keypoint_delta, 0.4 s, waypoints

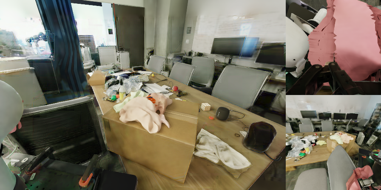R -595 241 392, 4 99 -13, -34 14 93, 47. Camera 632, 0 45 89, 100 0 0

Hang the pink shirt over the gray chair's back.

R494521501474511569502492496
